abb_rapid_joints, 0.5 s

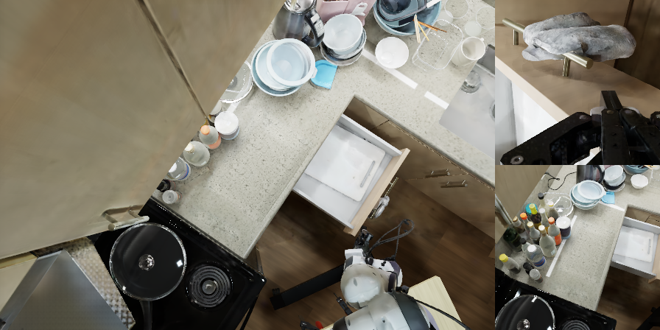R joints 12 49 -17 -142 -147 134 114, 372 -185 -54, 48 -56 -67, -44 51 -74, 0. Camera 702 173 1436, 7 -3 -100, -44 -90 0
MoveAbsJ [11.8,48.6,-17.2,-141.9,-146.9,133.7,113.9], vmax, fine, tool0;
g_MoveTo 0.3;

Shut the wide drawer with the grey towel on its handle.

MoveAbsJ [14.9,54.0,-14.3,-134.7,-146.0,126.4,109.7], vmax, fine, tool0;
